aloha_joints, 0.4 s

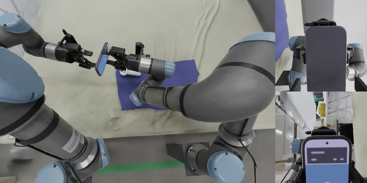R joints -46 -127 -113 59 121 90, 490 147 288, 26 97 0, 0 0 -100, 76. L joints -64 -116 -90 -154 42 90, 470 187 289, -27 -96 1, 0 1 100, 87. Camera 137 28 756, 35 -5 -94, -5 -100 4
[-1.119, -2.028, -1.578, -2.686, 0.729, 1.574, 1.00, -0.805, -2.208, -1.965, 1.029, 2.115, 1.562, 0.87]

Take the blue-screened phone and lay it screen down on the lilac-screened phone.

[-1.164, -1.998, -1.623, -2.670, 0.683, 1.572, 0.95, -0.805, -2.208, -1.965, 1.029, 2.115, 1.562, 0.50]
